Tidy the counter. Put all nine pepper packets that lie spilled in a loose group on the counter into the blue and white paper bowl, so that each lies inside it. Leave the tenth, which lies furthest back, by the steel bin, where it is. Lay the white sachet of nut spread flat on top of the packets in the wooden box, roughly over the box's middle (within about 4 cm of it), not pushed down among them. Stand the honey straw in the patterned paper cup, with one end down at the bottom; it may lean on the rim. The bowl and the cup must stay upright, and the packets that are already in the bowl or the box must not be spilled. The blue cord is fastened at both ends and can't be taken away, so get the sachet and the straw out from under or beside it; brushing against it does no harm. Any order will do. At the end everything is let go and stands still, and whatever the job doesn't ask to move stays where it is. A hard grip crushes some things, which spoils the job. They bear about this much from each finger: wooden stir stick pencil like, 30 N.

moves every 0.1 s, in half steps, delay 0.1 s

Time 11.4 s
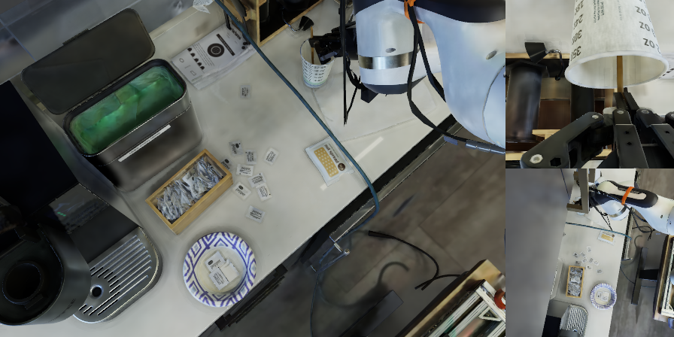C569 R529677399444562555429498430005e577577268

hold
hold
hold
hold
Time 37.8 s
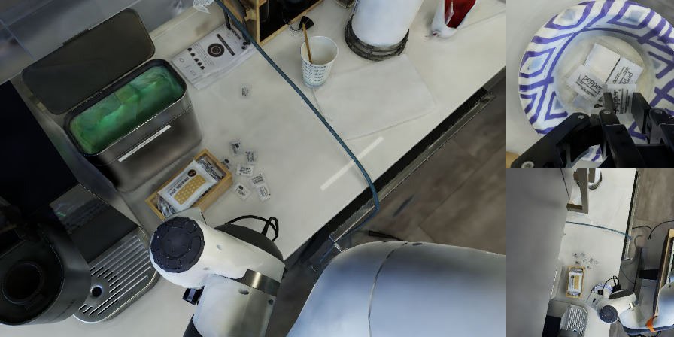C569 R472704272500600500458500409024e560567239

R504498499
R504500499
R505502497
R505502497
R505502497
R504500499
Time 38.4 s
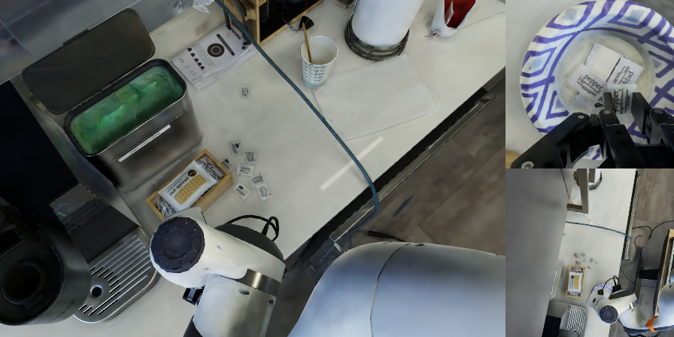C569 R473704272500600500458500409024e561567239

hold
hold
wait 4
R501474503500500500519
R504448508500500500519
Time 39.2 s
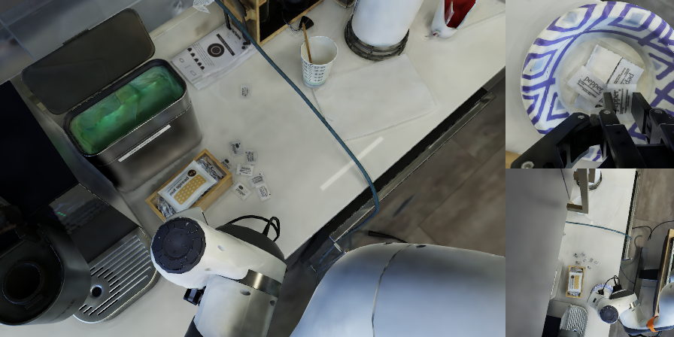C569 R473703273500600500458500409024e562566238

R528438547498510499519
R554438585499520497511
R575458622496534499500
R586478640496544499500
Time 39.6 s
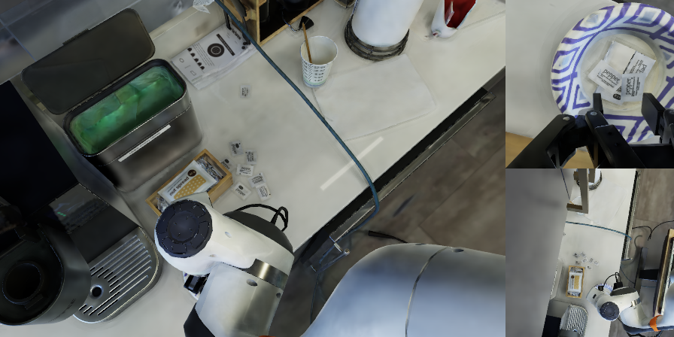C569 R478695283499600502448502414043e566564236

R589494645494554498500
R585502642494560498500
R573504642494566500500
R560506642494568500500
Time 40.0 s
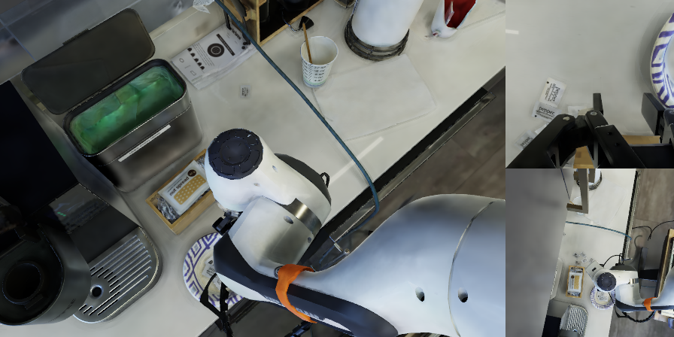C569 R494693306500600503426502433043e569564239

R523512651492566499500
R489518659492562499500
R441526658492550499500
R406534654492538499500
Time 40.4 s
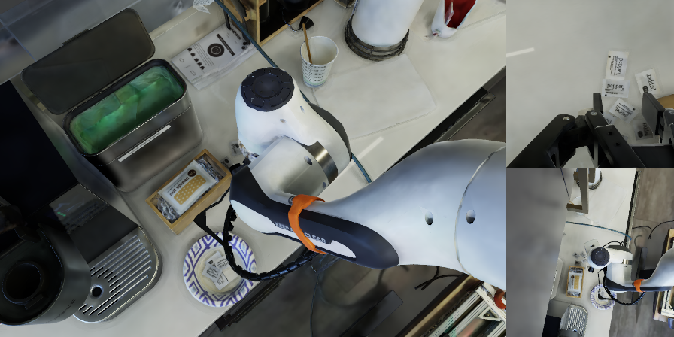C569 R499691328499600504408501461043e567568248

R396554634492524499500
R399570620492512497500
R425592585493506496500
R449602557496502494500
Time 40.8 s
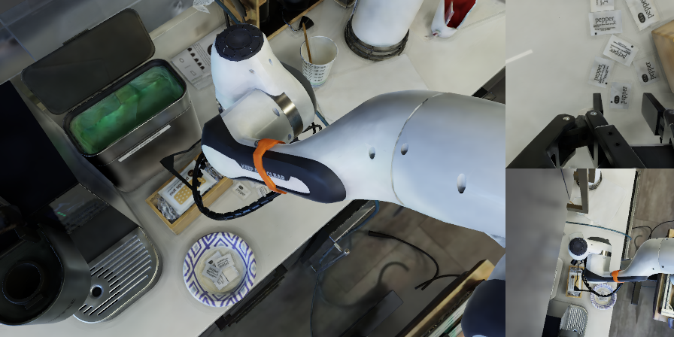C569 R486696345498600502405498470043e560578261

R472594533496500494500
R482576522
R485552518
R488538517
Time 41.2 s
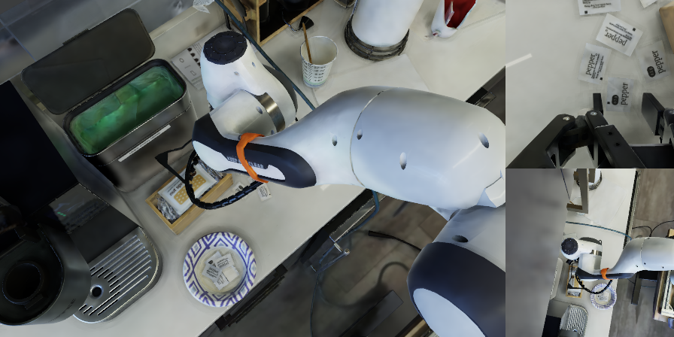C569 R484706347500600499405499470043e555585267

R488530517
R489528515
R489526515
R489528515
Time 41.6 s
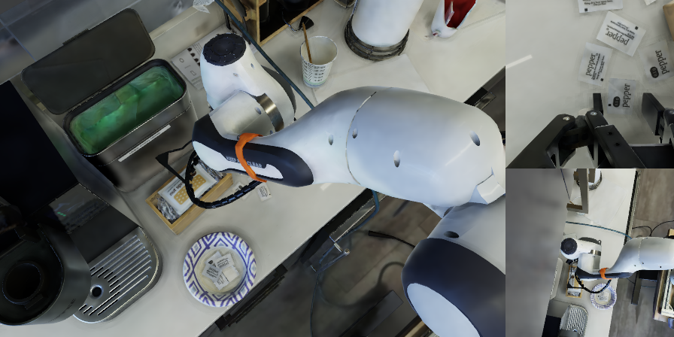C569 R484708347500600499405499470043e555586268

R490526511
R493526508
R493524508
R493524508
R495524509
R495524509
R496522507
R494516506
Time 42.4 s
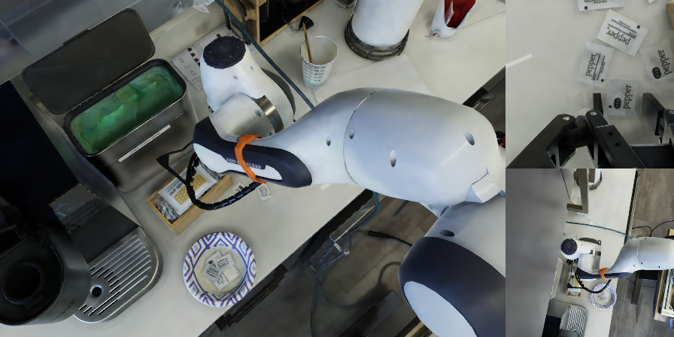C569 R484710347500600500405500470043e554587268

R494508506
R496500505
R500500500
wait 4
R500502500
R500502500500500500460
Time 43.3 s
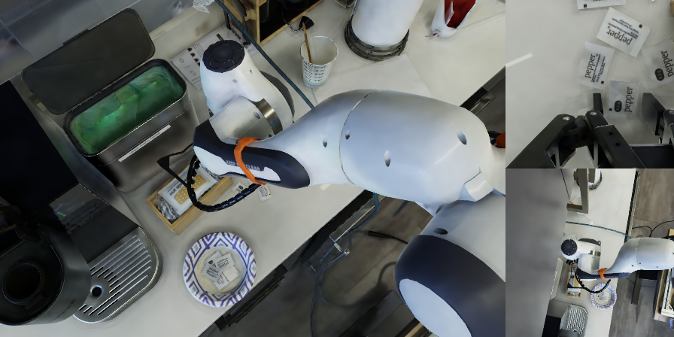C569 R484711347500600500405500470043e554588269

R500502500500500500460
R503504499500500500460
R507504498498500499471
R509476499498500499476
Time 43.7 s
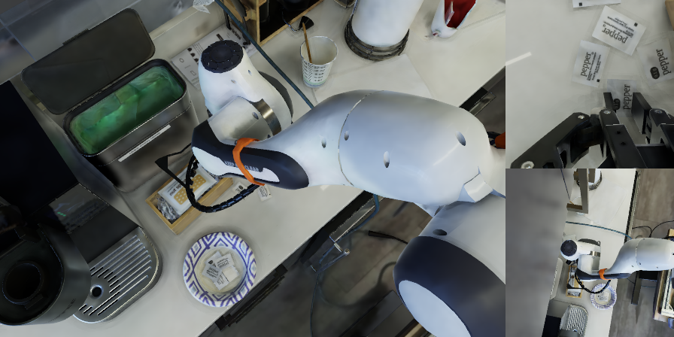C569 R483710347500600500405500470024e554588269

R509446497498500499476
R529410470498500499476
R551378441
R583394391
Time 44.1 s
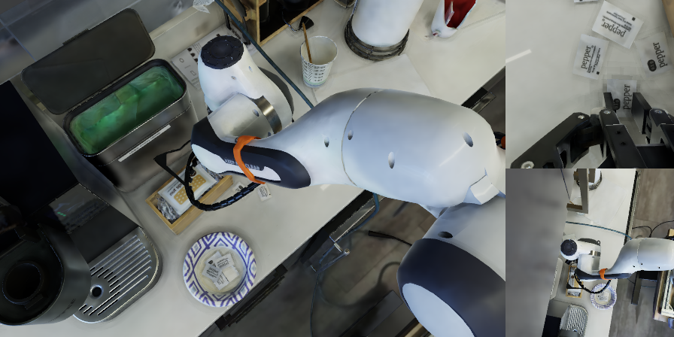C569 R483704348499600502405500470024e556584265

R607420350494500498490
R597454311492500497490
R573476293
R526486287
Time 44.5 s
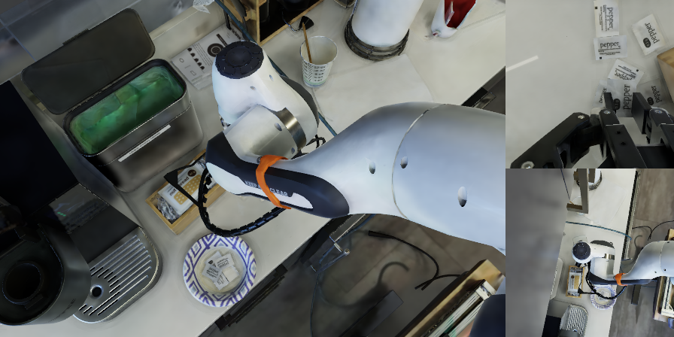C569 R494696329501600501405502469024e563572253

R492490291
R466490299
R454490308
R456492327
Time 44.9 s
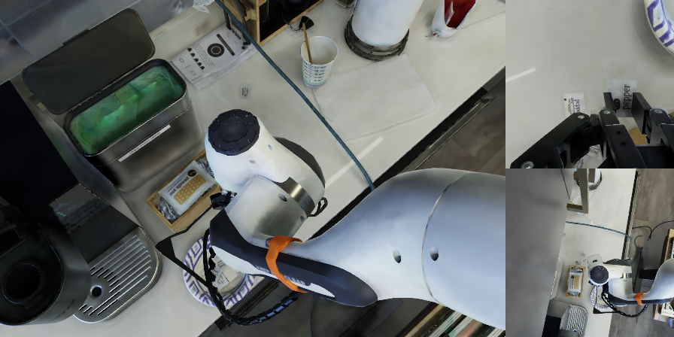C569 R488697300502600500405501469024e566565241

R459496343
R472510375
R481524399
R494532437
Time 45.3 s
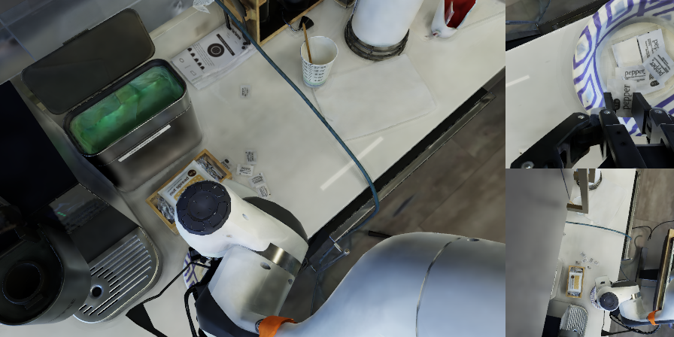C569 R481699279501600500405501469024e565564235

R503536465
R505528485
R506518494
R503508497
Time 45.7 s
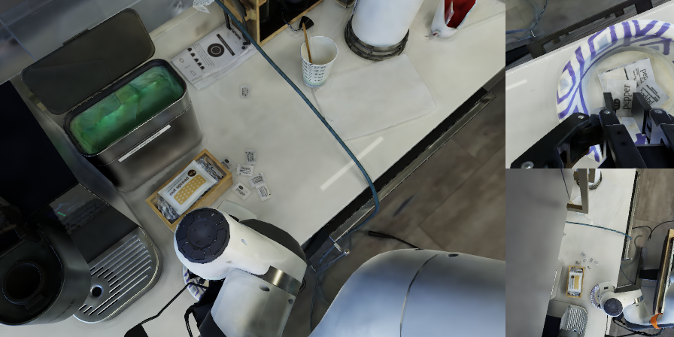C569 R480703275500600500405500470024e564564235

R505502497
R505498497
R505498497
R505498497
R505498497
R504498499
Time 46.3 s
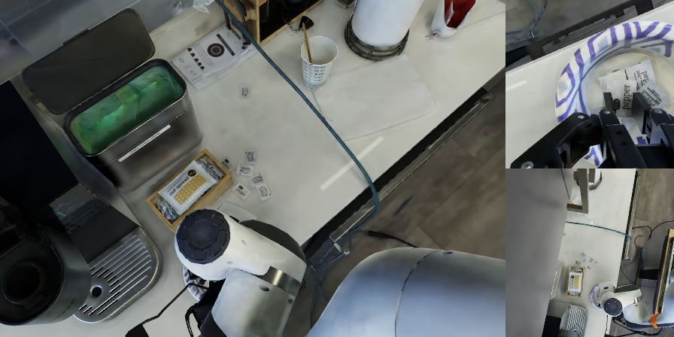C569 R480704275500600500405500470024e564565236

R504498499
R502498501
hold
hold
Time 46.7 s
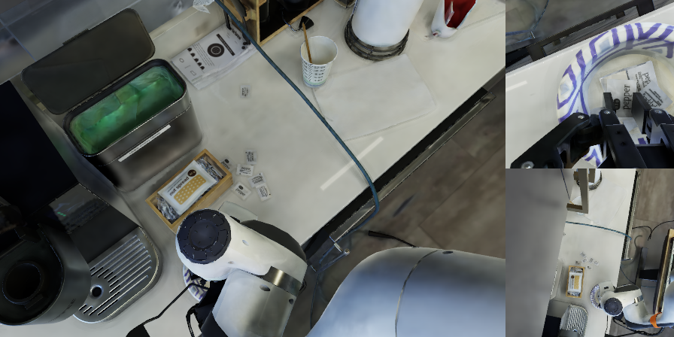C569 R481704275500600499405500470024e564565236

hold
hold
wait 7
R506472508500500500514
R509444518500502500514
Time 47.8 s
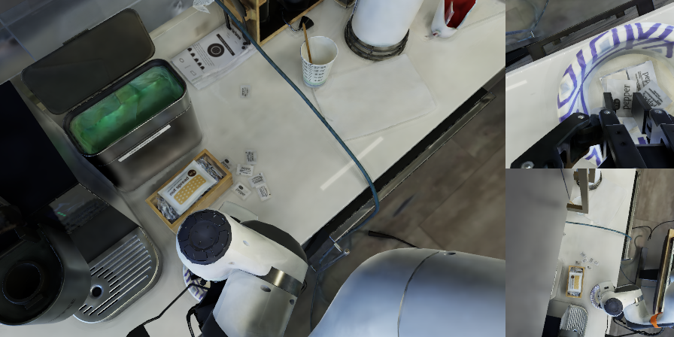C569 R481703275500600500405500470024e565564235

R530436567500506500514
R553438608499512497507
R570456645495518496514
R576478664492522497514
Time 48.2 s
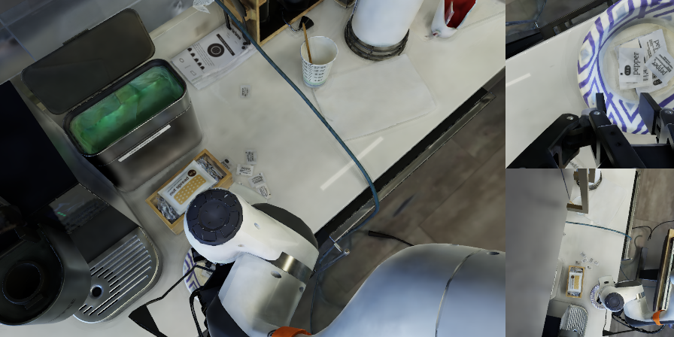C569 R487695288499600504403500476041e569563234

R571494667490522499511
R563504666490524499500
R534514669490522499500
R508522673490520499500
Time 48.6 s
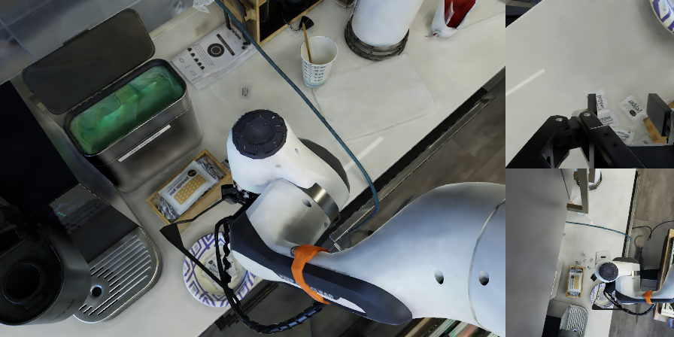C569 R500692315499600505400500491052e570564240

R468540660488512498500
R441558647488504498500
R437584608489498496500
R448602575491496497500
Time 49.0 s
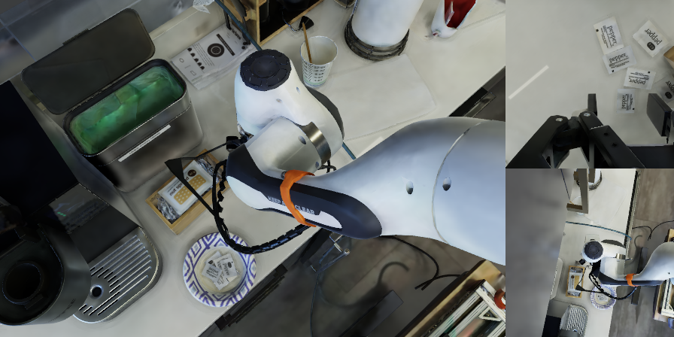C569 R496695336498600504400499498052e565571253

R466598546491496495500
R480582529493494496500
R486556523497494497500
R487538519
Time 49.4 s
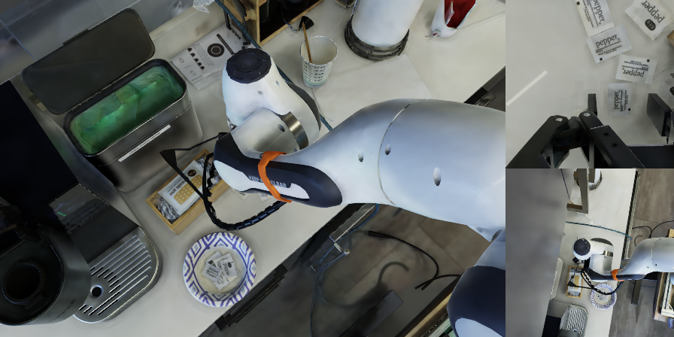C569 R493707339500600500400500498052e560578261

R490526518
R491522516
R493522515
R493524515
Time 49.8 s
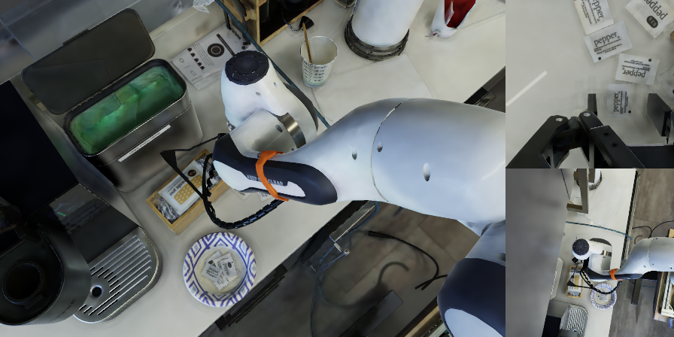C569 R493708340500600500400500498052e559579263

R496524511
R497522508
R497520508
R497520508
R497520508
R497520508
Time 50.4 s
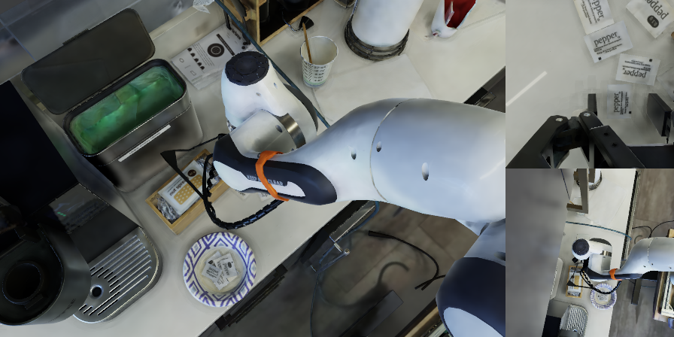C569 R493708340500600500400500498052e559580263

R497518508
R496512507
R494506506
R494500504
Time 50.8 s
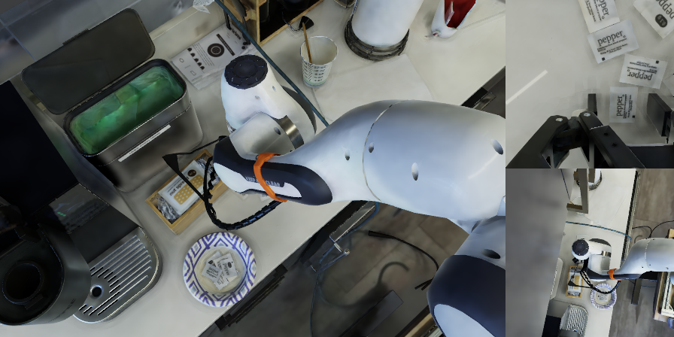C569 R493711340501600500400501496052e558581264

R497498501
hold
hold
R501498496
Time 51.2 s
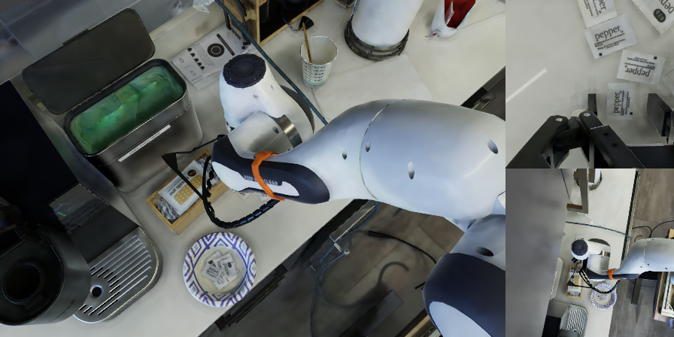C569 R492711341500600501400500496052e557581264

R501498496
R501498496
R501498496
R501498496
R501498496
R501498496
R501498496
R503498497
R503498497
R503498497
R503498497
R503498497
R503498497
R503498497498500499460
R503498497498500499460
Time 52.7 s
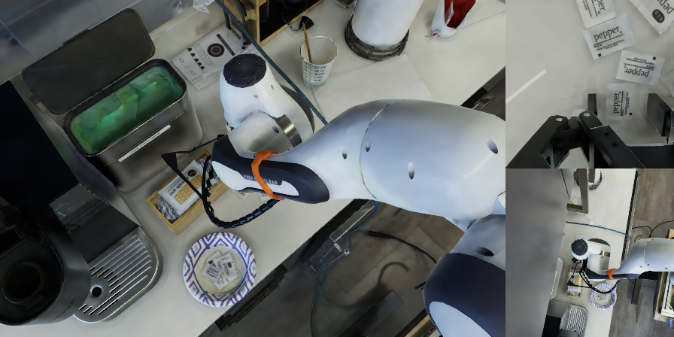C569 R492711341500600500400500496049e557581264

R503498499500500500460
R503500499500500500462
R503502499500500500472
R503502499500500500476
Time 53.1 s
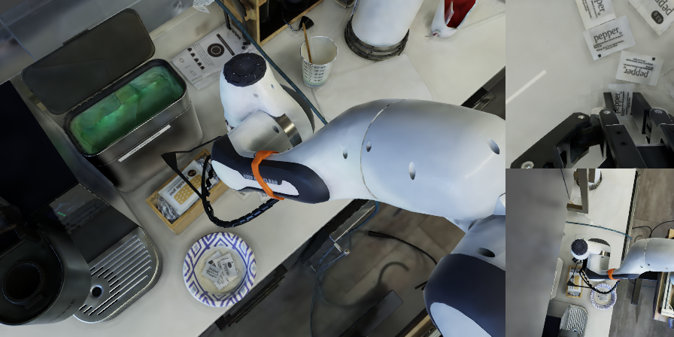C569 R492710341500600500400500496024e557581264

R503472499500500500476
R503444499500500500476
R508408471
R513382443
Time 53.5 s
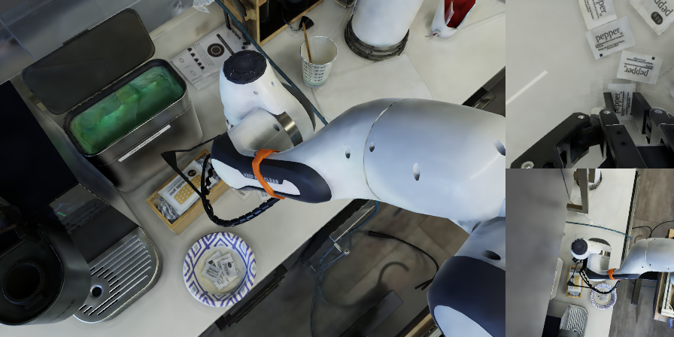C569 R493706340501600500400501496024e559578261

R509406389
R506440344
R483476317
R460496310
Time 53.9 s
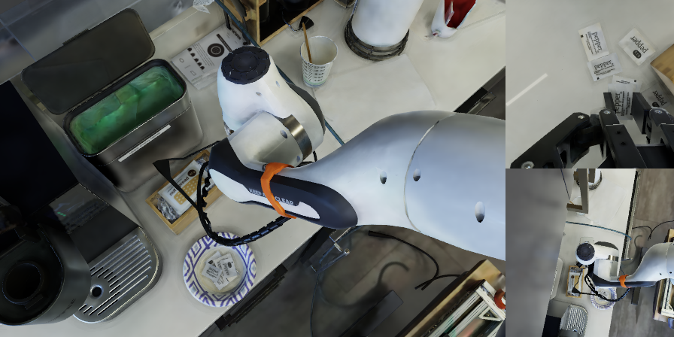C569 R493695323501600498400501494024e563570250

R435504320506506502490
R423504331507506504490
R423504350507506504490
R427502366507506504490
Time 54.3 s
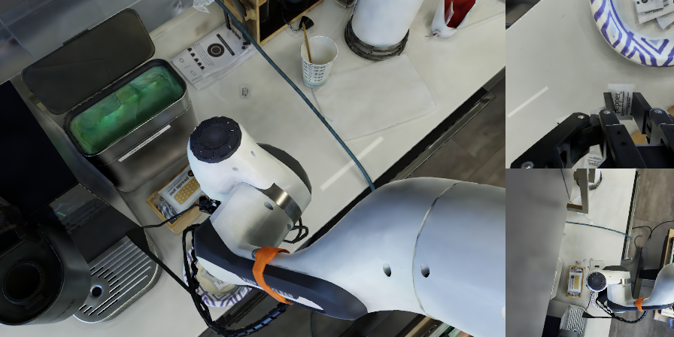C569 R483696295503600497400503493024e564566241

R439516398506506506490
R448532422506506506490
R466542457506506506490
R474548483507504504490
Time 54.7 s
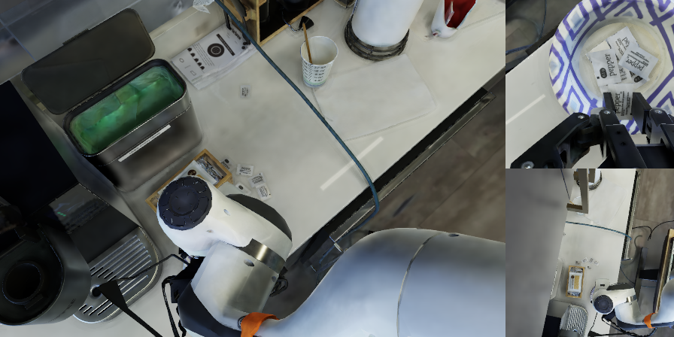C569 R477699279502600497400502494024e563565237

R478538501507504504490
R478528508507504504490
R476516509506504506490
R478510509506504506490
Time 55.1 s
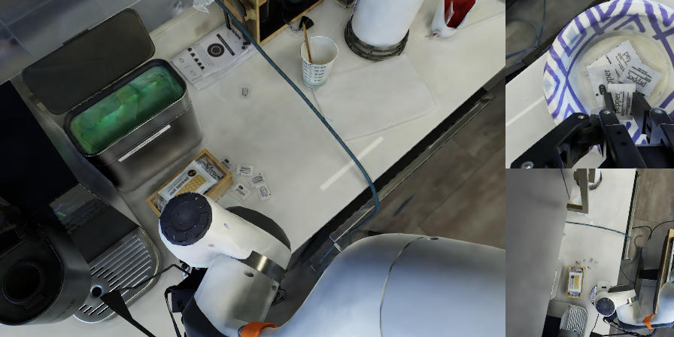C569 R477702278503600497400503495024e561566238

R478508509507504504490
R480508510507504504490
R481508506505502504490
R487506502
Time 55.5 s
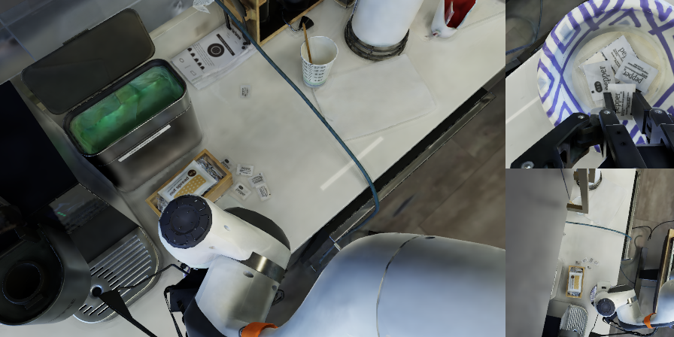C569 R476703279501600500400501496024e561566238

R491504501
R496500501
R497498503
R497498503
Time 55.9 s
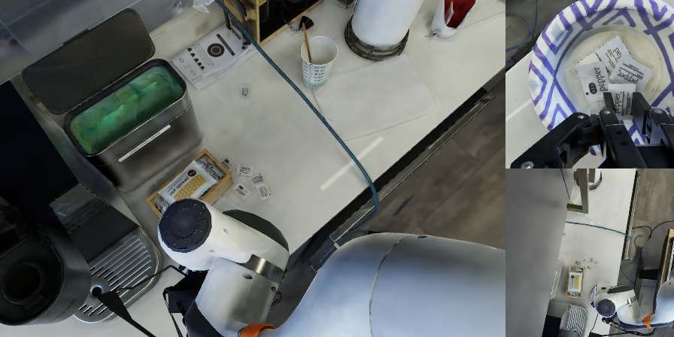C569 R475704279500600500400500496024e560567239

R497498501
hold
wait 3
R508472509498498499514
R515444520498496499514
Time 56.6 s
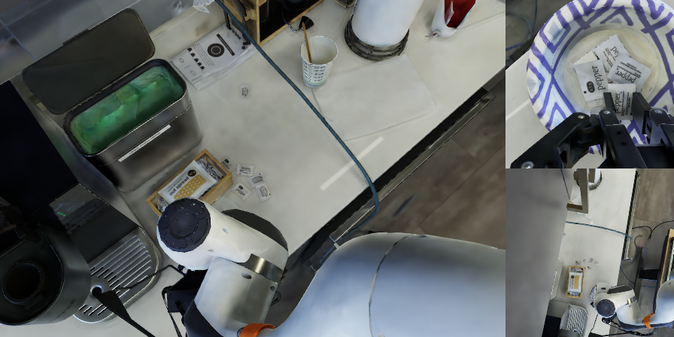C569 R474703279500600501400500496024e560567239

R548438564498482499514
R585440604499470497507
R615458635497458497514
R628476646496452499514
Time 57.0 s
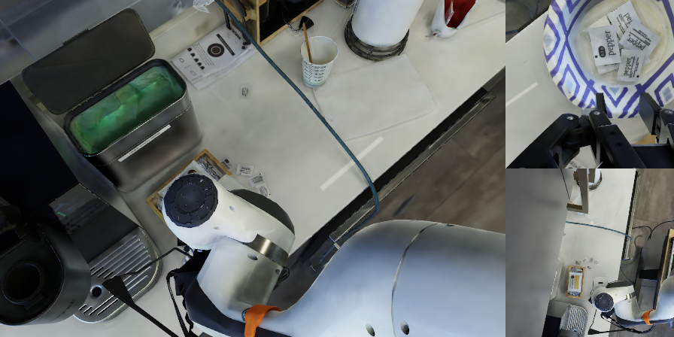C569 R481697293500600503401500485041e564566239

R619502630494456498511
R605518615494462500500
R571544577494474500500
R540566549493484502500
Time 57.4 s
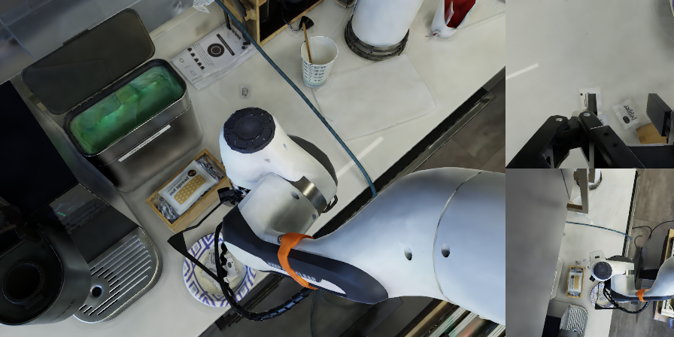C569 R499698314502600502406502467052e567566244

R513570523495490503500
R499564510497494503500
R494544504499496504500
R496524505
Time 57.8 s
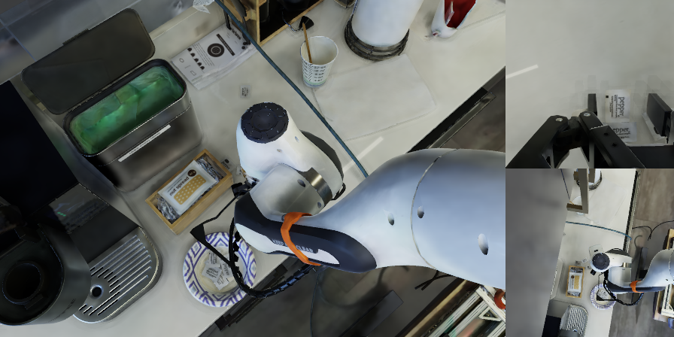C569 R501708316502600500406501465052e565569249

R498510506
R500504506
R500502506
R500502506
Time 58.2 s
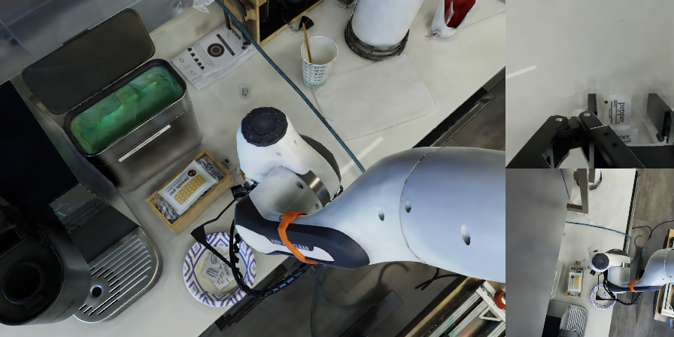C569 R500710316501600500406501465052e564570251

R503502503
R506502500
R506502500
R506500500
R506500500
R506500500
R506500500
R506500500
R506500500
R507500498
R505498497
R503496497
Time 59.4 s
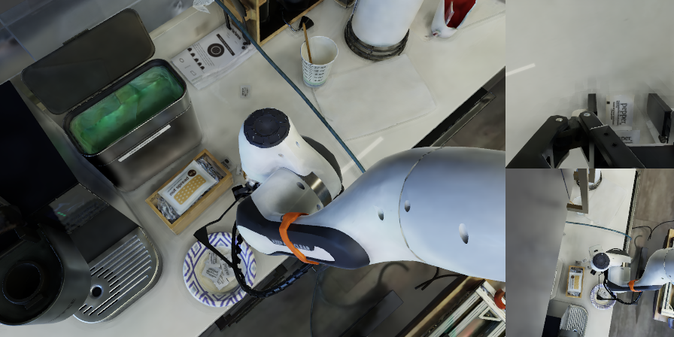C569 R501711316501600500407501464052e564570251

R503496499
R503496499
R503496499
R501496498
R501496496
R499496497
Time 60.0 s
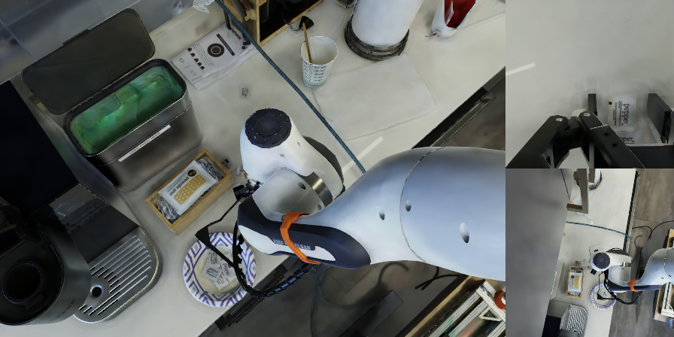C569 R501711316501600500407501464052e564570251

R499496497
hold
hold
hold
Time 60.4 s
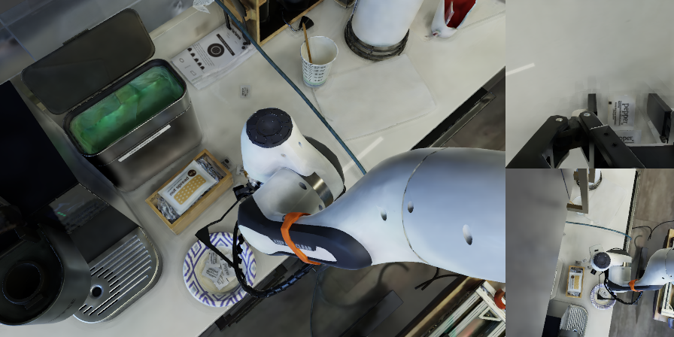C569 R501710316500600500407500464052e564570251

hold
hold
R498502499498500499460
R498502499498500499460
R498502499498500499460
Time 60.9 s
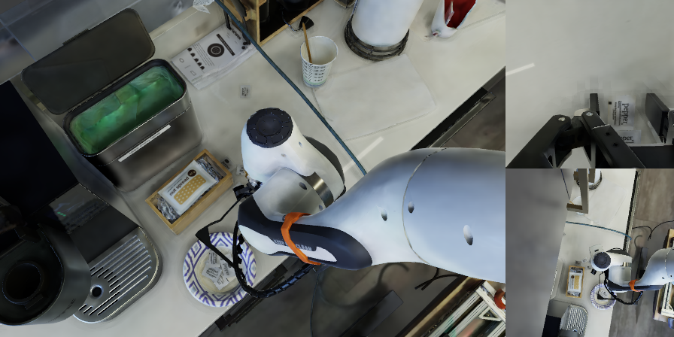C569 R501710316500600500407500464039e564570250

R498502499498500499462
R500502500498500499471
R502504501498500499476
R500476500498498499476
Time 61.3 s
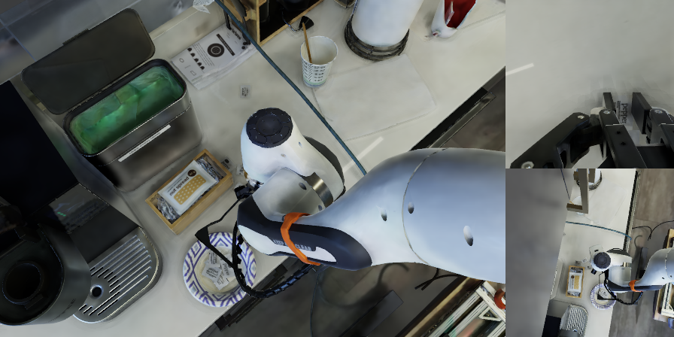C569 R501710316500600500407500464024e565569250

R501448498500498500476
R485412470501494498490
R472384440501490498490
R451404395501484498490
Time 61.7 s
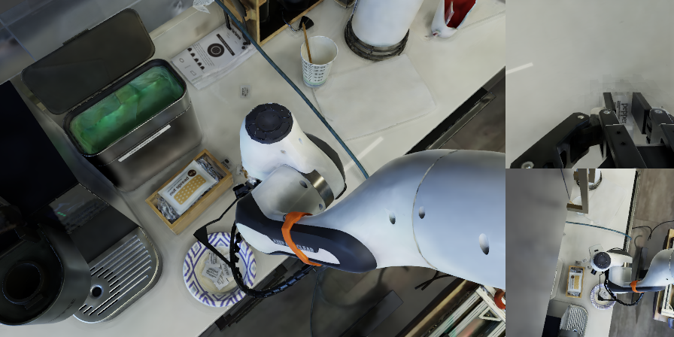C569 R499703314500600500408500461024e566567246

R439436362501482498490
R435474339501482498490
R437496334499484497490
R443506348501490498490
